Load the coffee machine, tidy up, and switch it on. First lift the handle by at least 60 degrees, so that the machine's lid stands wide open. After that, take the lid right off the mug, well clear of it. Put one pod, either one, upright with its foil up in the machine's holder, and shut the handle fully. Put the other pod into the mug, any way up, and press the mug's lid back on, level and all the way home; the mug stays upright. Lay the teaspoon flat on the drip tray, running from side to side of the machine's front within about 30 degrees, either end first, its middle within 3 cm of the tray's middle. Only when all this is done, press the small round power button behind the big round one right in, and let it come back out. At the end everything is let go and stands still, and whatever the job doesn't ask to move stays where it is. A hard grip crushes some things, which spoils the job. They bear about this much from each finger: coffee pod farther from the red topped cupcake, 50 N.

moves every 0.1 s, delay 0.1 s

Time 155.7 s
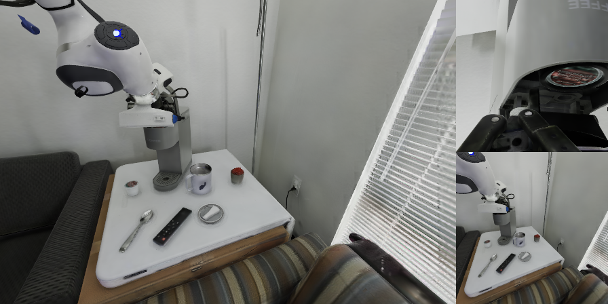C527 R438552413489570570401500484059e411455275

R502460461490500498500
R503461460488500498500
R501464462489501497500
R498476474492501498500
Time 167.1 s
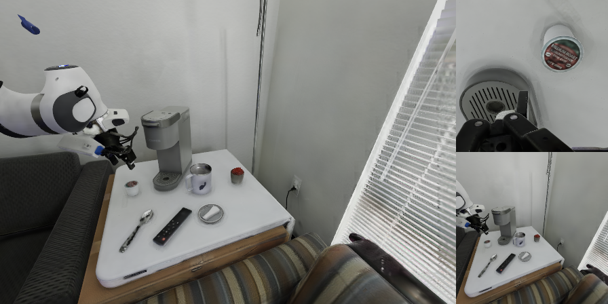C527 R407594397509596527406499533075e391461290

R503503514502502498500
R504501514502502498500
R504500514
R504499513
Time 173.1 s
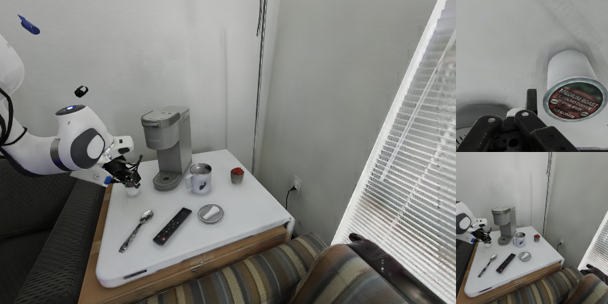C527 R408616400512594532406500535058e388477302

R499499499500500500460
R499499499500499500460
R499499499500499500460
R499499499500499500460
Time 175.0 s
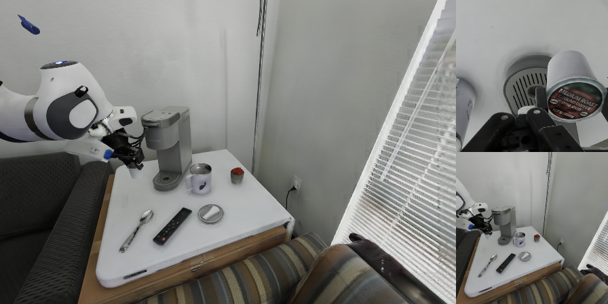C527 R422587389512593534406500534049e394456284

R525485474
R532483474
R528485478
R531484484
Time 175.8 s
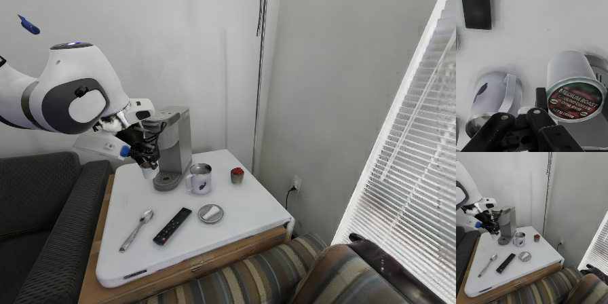C527 R440579378512593534406500533049e402450273

R532484517
R535482525
R529487523
R529491529
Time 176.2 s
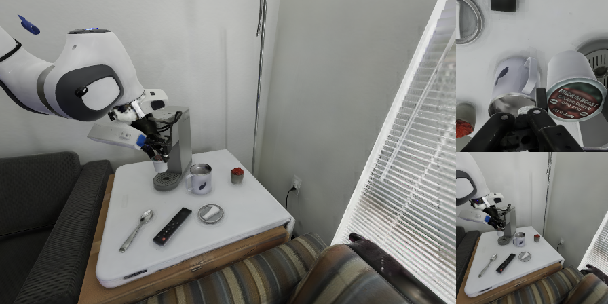C527 R449572380513593533406501533049e404450271

R529494535498500502490
R531494541
R527497536
R528497538
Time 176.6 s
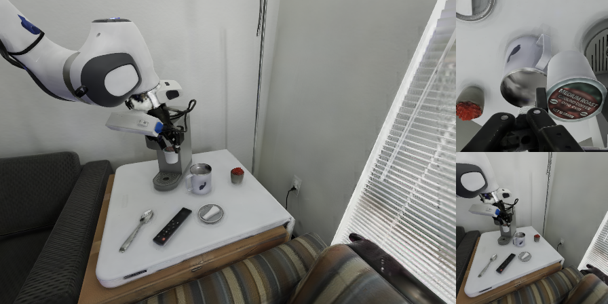C527 R457568387513594533406501533049e407452273

R530497540
R533495544
R528497538499500501490
R528507539
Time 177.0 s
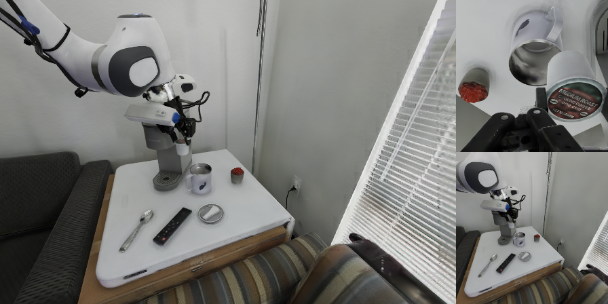C527 R464564396512594533405501533049e411457277

R529516540
R531522544
R526533538
R520539531
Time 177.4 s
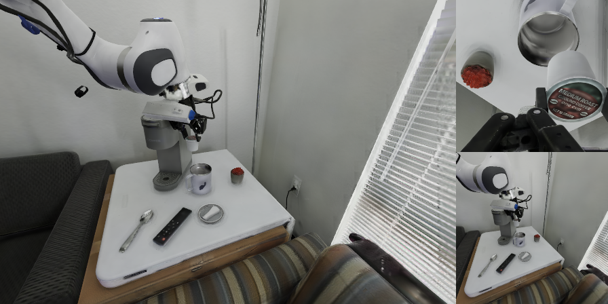C527 R471566404511594534405500532049e415465283

R514542522
R510538517
R510530514
R509520512
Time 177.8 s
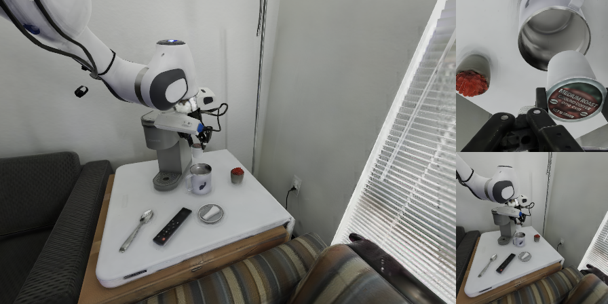C527 R474576408509594533405498532049e419474288

R509516510499500497490
R508515508499500497490
R508515507499500497490
R507516507499500497490
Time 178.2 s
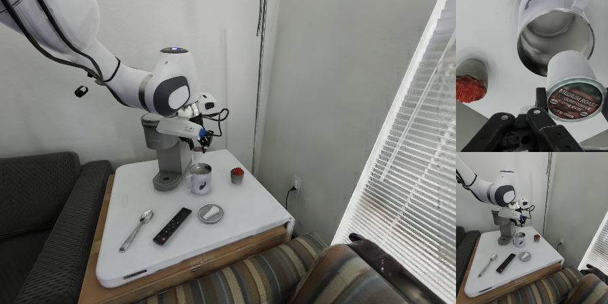C527 R474579409508594533405497532049e420477289

R507517507499501497490
R507517507499501497490
R508516507499501496490
R508512508499501496490
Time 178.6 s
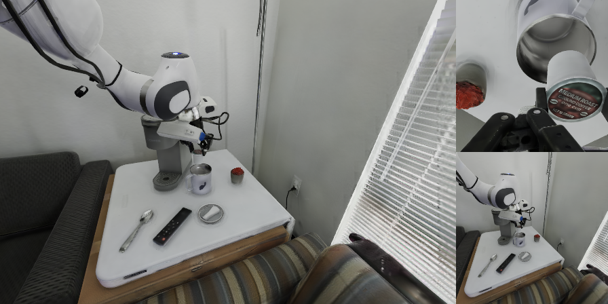C527 R474582409508594533405497532049e420479289

R508510508499501496490
R508508508499501496490
R508507507499501496490
R508507506499501496490
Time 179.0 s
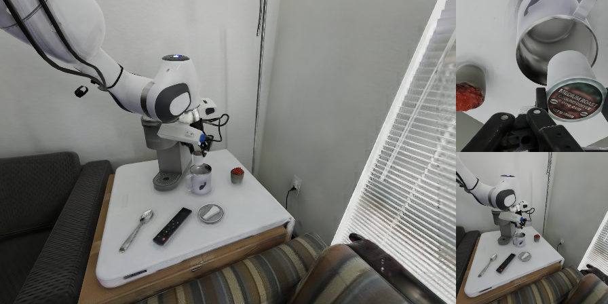C527 R474583410508594533405497532049e420480290

R507507506499501496490
R506507506499501497490
R503505505
R502503504
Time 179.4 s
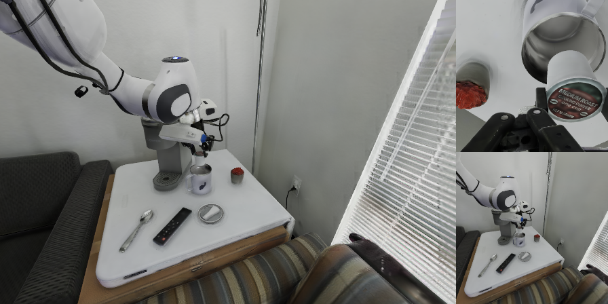C527 R475585410510594532405500531049e420481291

R502500501
R502499499
R501498498
R500499498
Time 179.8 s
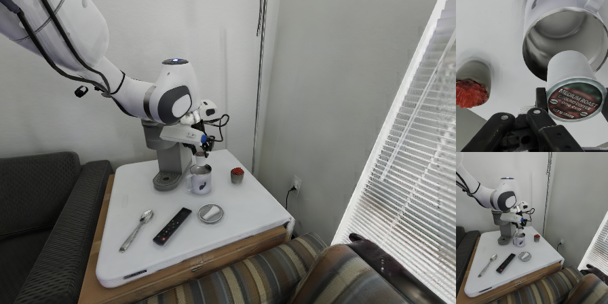C527 R476585412511594532405501532049e420483292

R499499498
R498499498
R498499498
R498499498
R498499497
R498499497
R498509501
R498519504
R498531504
R499538505
R500531507
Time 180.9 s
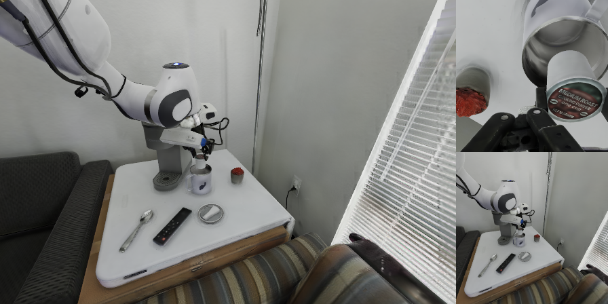C527 R475590411510595531405500533049e420484293

R502526509
R503522510
R503519509
R503519509
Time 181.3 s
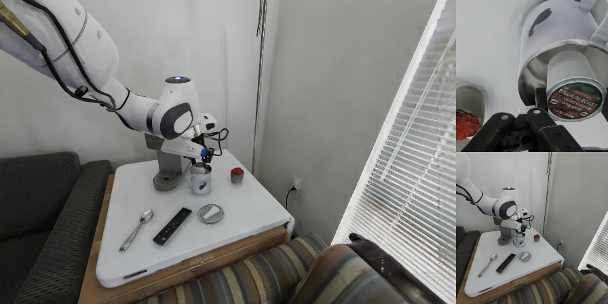C527 R475598410510595530405499533049e421489294

R503518508
R503516508
R503513508
R503512508
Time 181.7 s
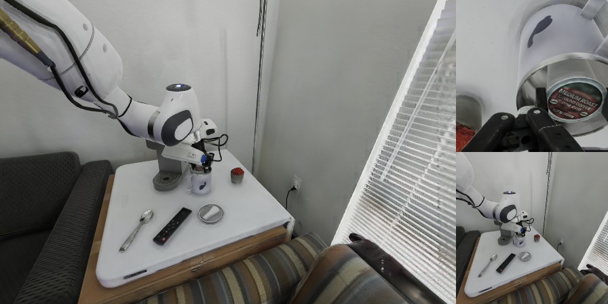C527 R475602411509595530405499533049e422492295

R503512508
R503513507
R503511507
R503508507
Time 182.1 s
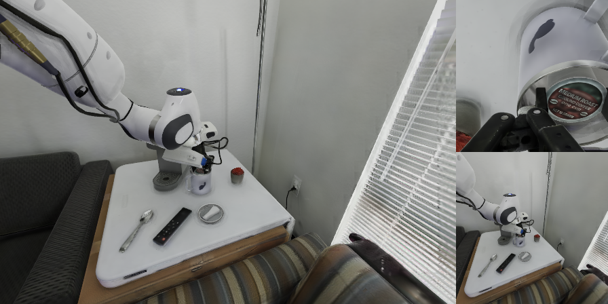C527 R475605411509595530406499533049e422494296

R503505507
R503503507
R503503507
R502503506
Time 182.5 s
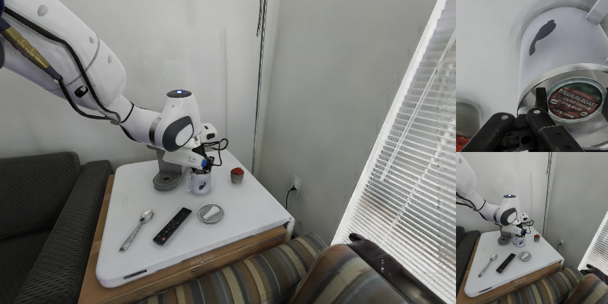C527 R475606411510595531405499533049e422495296

R502503504
R501502502
hold
hold
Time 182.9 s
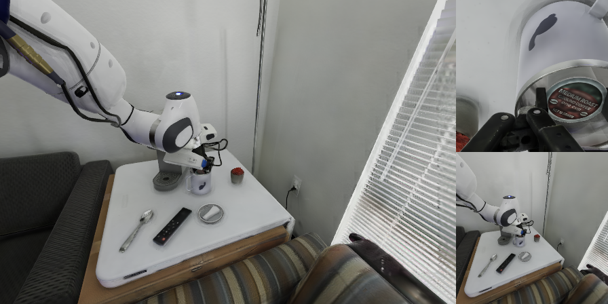C527 R475607413511594532405500532049e421497297

hold
hold
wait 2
R500499499500500500514
hold
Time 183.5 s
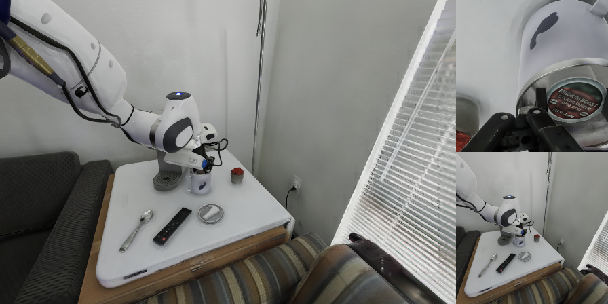C527 R476607413511594532405500532049e421497297

hold
R500499499500500500496
hold
hold
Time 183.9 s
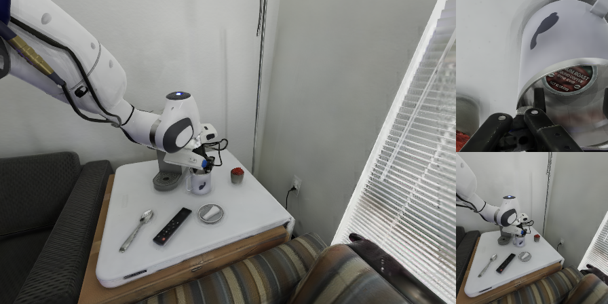C527 R476607413511594532405500532052e421497297

hold
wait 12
R499500498
hold
hold
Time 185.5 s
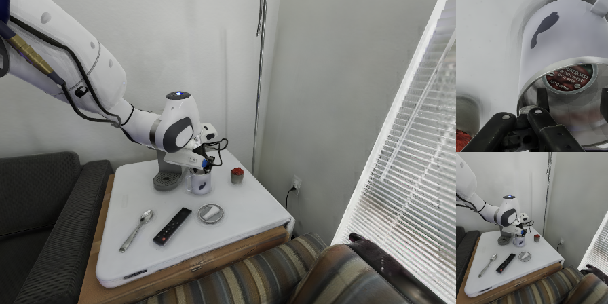C527 R476606413511594532405500532048e421497297

hold
hold
hold
hold
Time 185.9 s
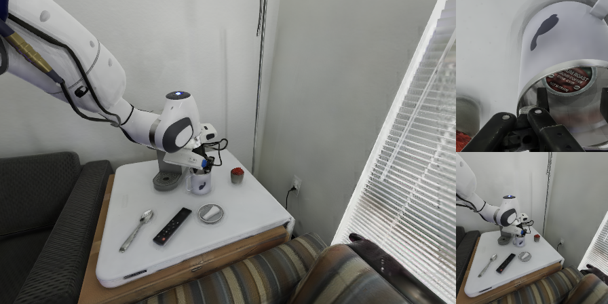C527 R476606412511594532405501532048e421496297

hold
R500490501
R500480501
R499469501
R498462499
R501460486498503502512
R503461472496506503512
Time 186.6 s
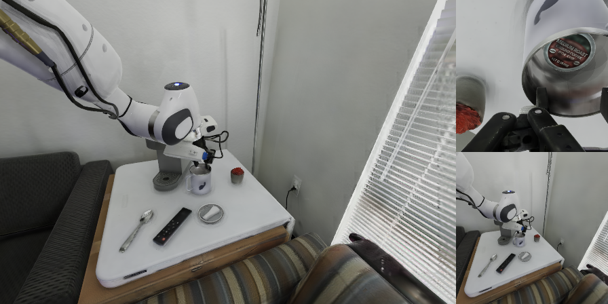C527 R477598414513593534405502533049e421491295

R506478458495509504500
R508494450494511505492
R508507446494513505492
R503510460495510504494
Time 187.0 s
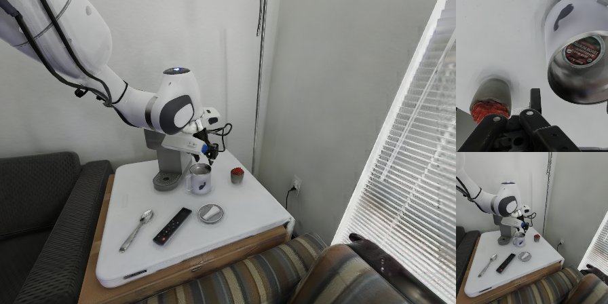C527 R481591404514594530408501540054e421482291

R503511463497510504492
R504510464498510503492
R507511460498511503494
R505507469498509503500
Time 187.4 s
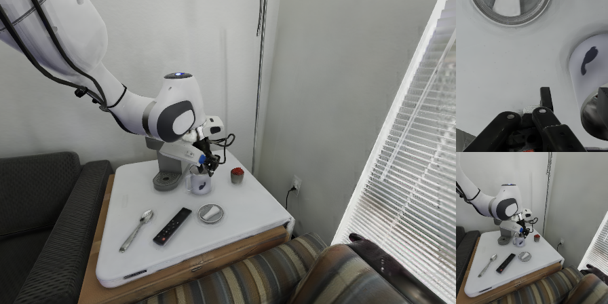C527 R483595392515596524413501550043e421477288

R505510471499508503493
R504512474499508502493
R504514476499507502495
R504515478499506502500
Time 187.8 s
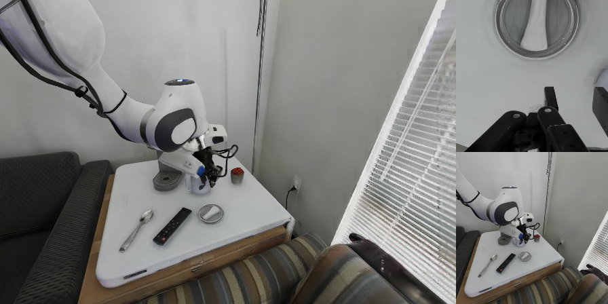C527 R486599381515597520418501557036e422475286

R502510486500505502500
R501509491501504501500
R500508496
R499509498
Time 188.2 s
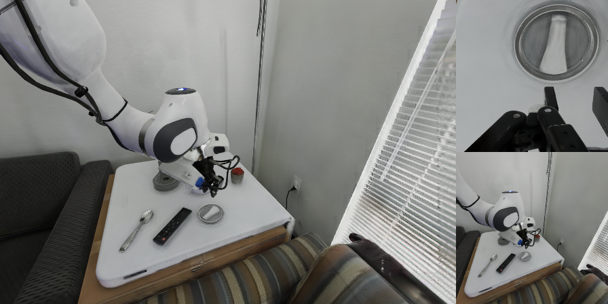C527 R488603375515597518420501560036e422475285

R499509499
R500509500
R501509501
R502510501
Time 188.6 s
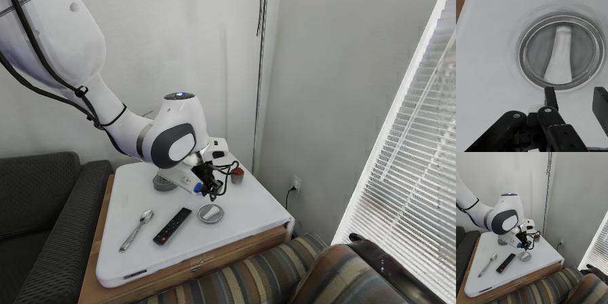C527 R487605373516597518421501561036e423475285

R502510502
R502508504
R502507506
R501506508
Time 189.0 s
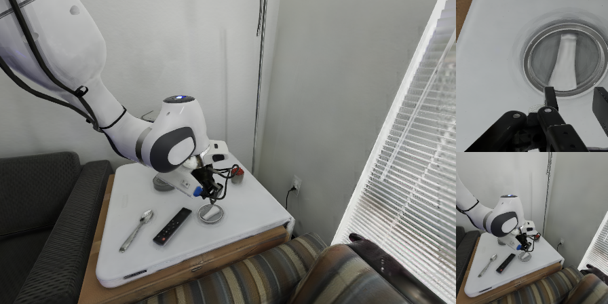C527 R488606371516597518421501561036e423475285

R501505508
R501505508
R501505508
R501505508
R501504508
R502503508
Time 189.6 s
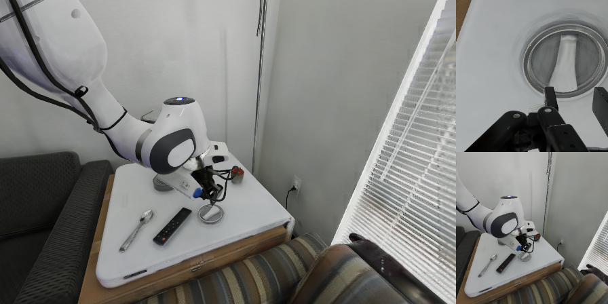C527 R488607371515597519422501562036e423475285

R501501507
R500500505
R499500503
hold
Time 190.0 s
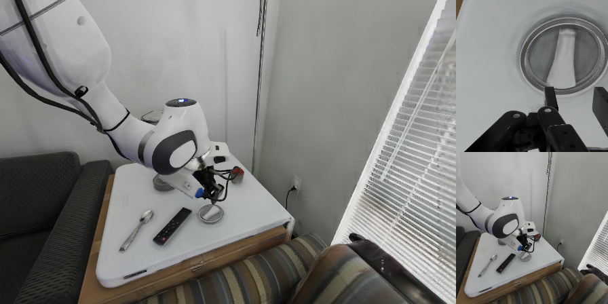C527 R488608373515597520421500561036e424477285

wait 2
R500499498
R500499498
R500499498
R500499498
R500499498
R500499498
R500499498
R500510498499502501500
R500519498499503501500
R501527499499503500500
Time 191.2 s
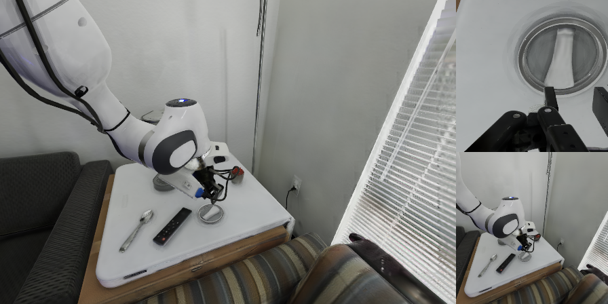C527 R488608373515597519421500561036e424478286

R502531501499504500500
R504529502500504499500
R505525504501504499500
R505520505502503498500
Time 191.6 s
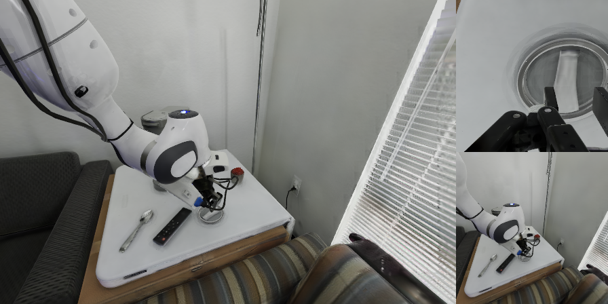C527 R487616372513598517422499562036e425481287

R506515506502503498500
R506513506502503497500
R505509506502503497500
R505509505502503497500
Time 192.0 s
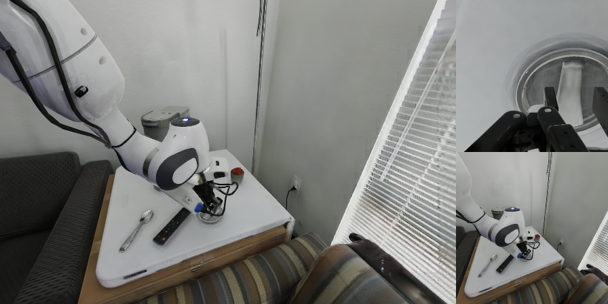C527 R487620372513598517422499563036e426485289

R504510505502502497500
R505511504502502497500
R505509504502502497500
R505507504502502497500
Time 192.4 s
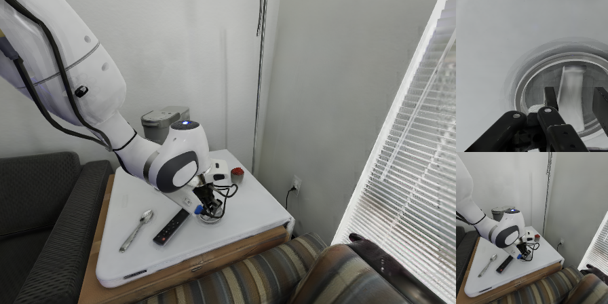C527 R487622372513598517422499563036e426486289

R505504505502502497500
R505503505502502497500
R504502504502502498500
R502502502
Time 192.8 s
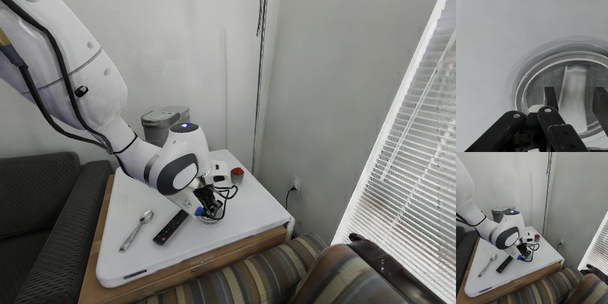C527 R488623373514597518423500564036e426487290

hold
hold
hold
hold
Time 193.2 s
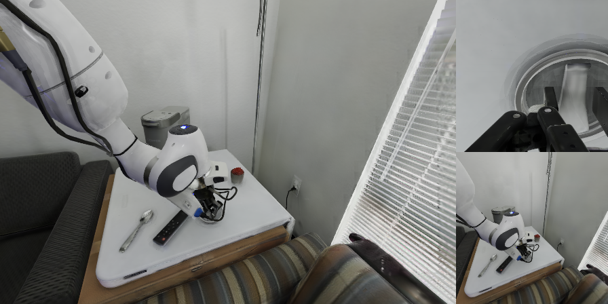C527 R488624373515597519424500565036e426488290

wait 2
R500499499499500500464
R500499499499500500464
R500499499499500500467
R500500499499500500475
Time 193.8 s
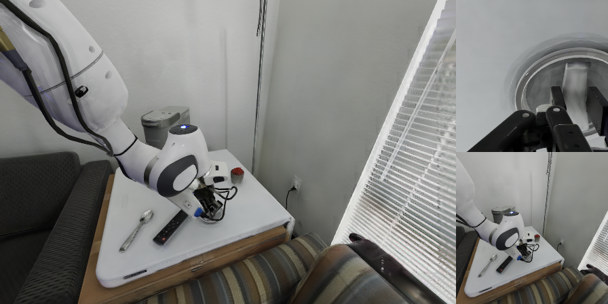C527 R488624373516597519424500565026e426488290

R499500499499500500475
R499500499500500500475
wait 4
R499489499
R499478499
R499458501
R497440501
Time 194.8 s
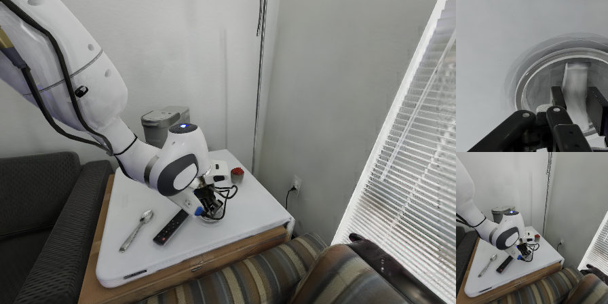C527 R489622374516597519424500565026e425487290

R491431508501496500490
R484428515502492500490
R477441523504488499490
R475455527504485499490
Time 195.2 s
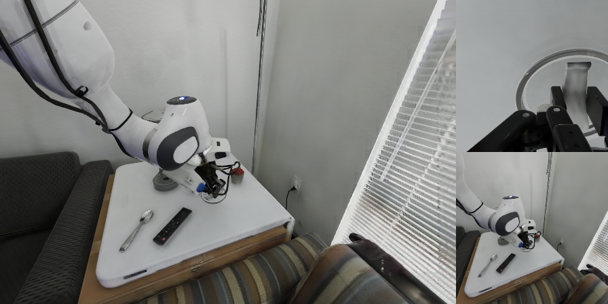C527 R490604380518596523422500563026e423479288

R476469528504485498490
R478476530505484498490
R481478534506484497490
R485476538507484497490
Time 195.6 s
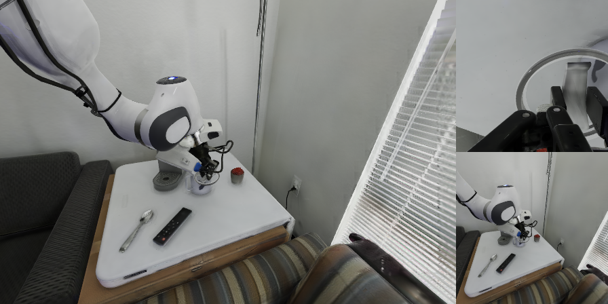C527 R483594390517594529415500552026e420474287

R487478542508484496490
R490481542509485496490
R493487538508487497490
R496499532507490498490
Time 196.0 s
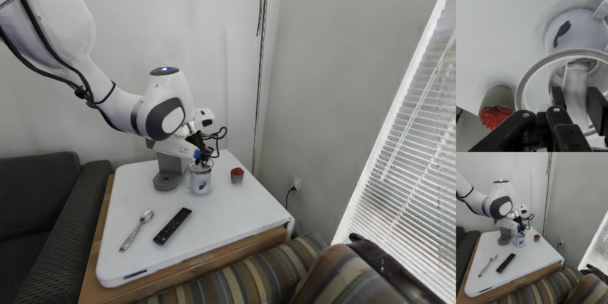C527 R477588400516592536408500540026e419475287

R500507526506492499490
R502512522505494499490
R503512519504495499490
R504510517504496499490
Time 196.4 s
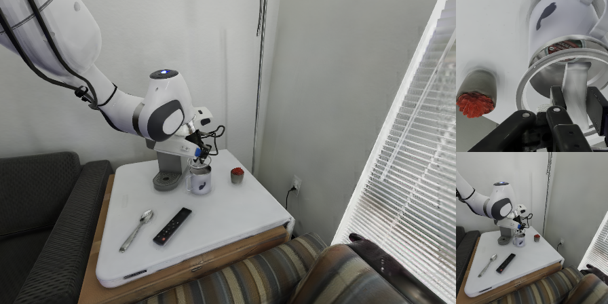C527 R475590406515591539406500535026e420478289

R503507515504497499490
R503506514504497499490
R502506514503497499490
R501506514503497500490
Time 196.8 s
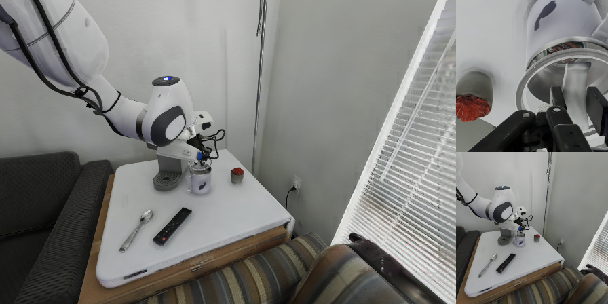C527 R475593408515590540406500534026e421482291

R501505513503498500490
R502503511503498499490
R503501509503498499490
R503499508503498499490
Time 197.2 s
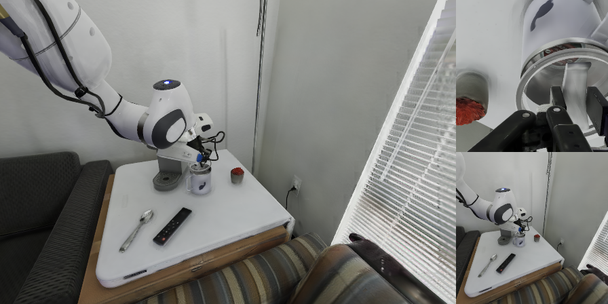C527 R475595409515590540406500534026e421484292

R503498507503498499490
R503498507503498499490
R503498507502498499490
R503498506
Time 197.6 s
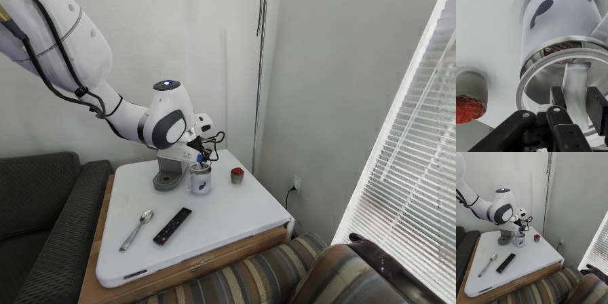C527 R475595410515590541406500533026e421484292

R502499505
R501500503
hold
hold
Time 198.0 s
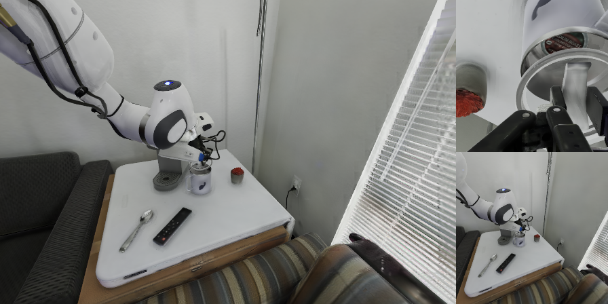C527 R475595412515589542405501532026e422485292

hold
hold
hold
hold
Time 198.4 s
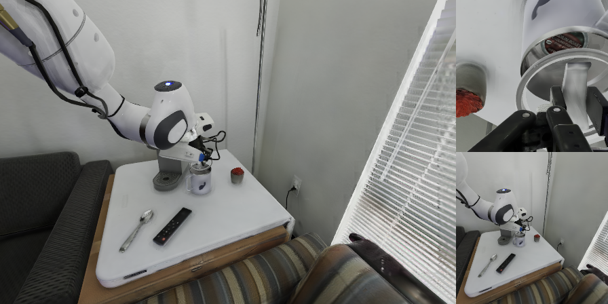C527 R476595412515589542405501532026e422485292

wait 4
R498502498
R498505498
R497507497
R497508497
R497508497
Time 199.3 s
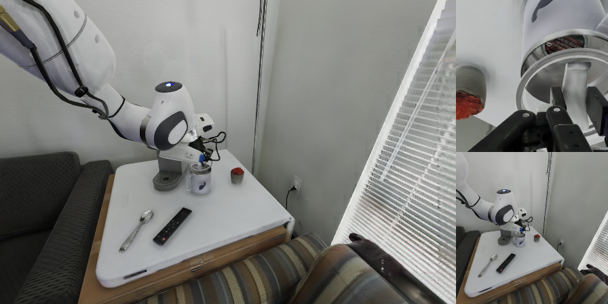C527 R476596411514589542405500532026e422486292

R497507497
R497505496
R497504494
R497502493
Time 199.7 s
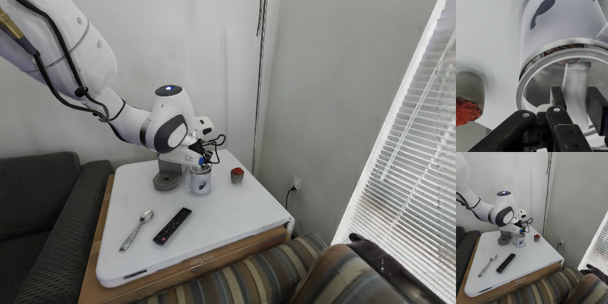C527 R475597411514589542405500532026e422487292

R497501492
R498500492
R498499492
R499499493
